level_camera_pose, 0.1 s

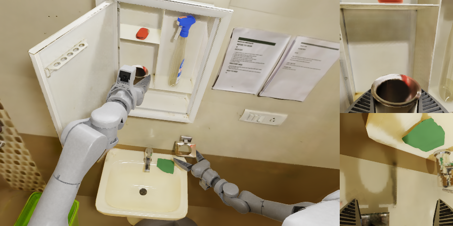R 260 1117 677, -52 36 78, -83 0 -55, 119. L -23 576 660, 17 30 94, 98 -1 -18, 67. Camera 1257, 12 75 65, 99 -16 0
R565779419448536578417500445119 L494644415517530594598499482067

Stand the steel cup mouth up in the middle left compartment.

R565779419448536578417500444120 L494642421516529594599500483065
